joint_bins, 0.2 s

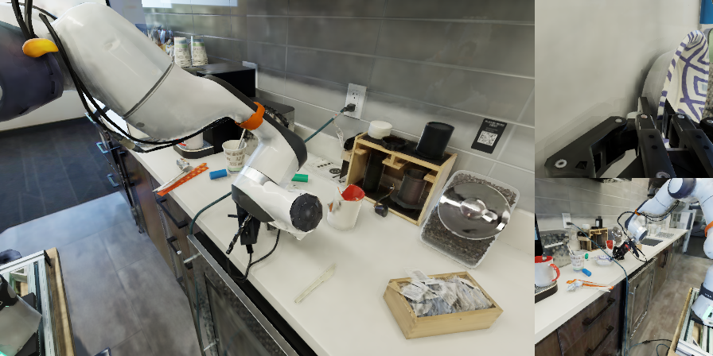R joints -30 35 7 -104 61 117 -42, 641 -82 23, 31 76 -57, 25 52 82, 14. Camera 248 -580 519, 54 66 -53, 78 -63 2

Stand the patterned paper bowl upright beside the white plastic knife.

128 128 127 129 128 127 128 38
